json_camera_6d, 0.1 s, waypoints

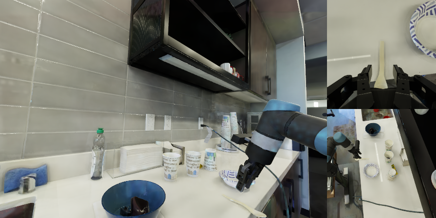R 282 263 460, -25 94 24, 83 8 55, 40. Camera 288, 5 -100 8
{"arm": {"position": [0.282, 0.263, 0.460], "rotation": [-0.497, -0.331, 0.802, 0.832, 0.080, 0.549], "gripper": 0.040}}

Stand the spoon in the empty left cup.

{"arm": {"position": [0.280, 0.309, 0.454], "rotation": [-0.496, -0.327, 0.804, 0.833, 0.084, 0.547], "gripper": 0.040}}
